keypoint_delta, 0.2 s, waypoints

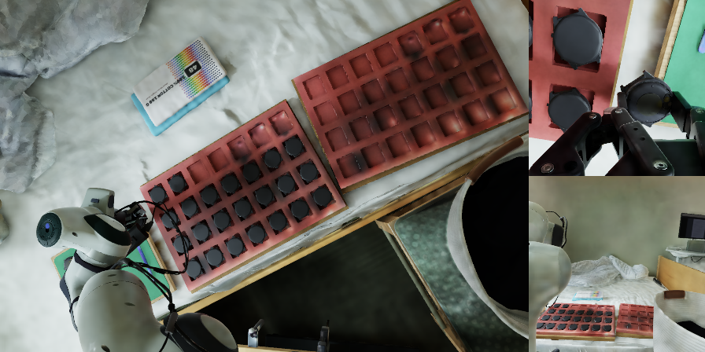R -587 1064 -22, 1 100 2, -77 2 -63, 46. Camera 1137, -20 98 9, 98 20 0

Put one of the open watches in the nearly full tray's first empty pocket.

R561484543470501469531499522
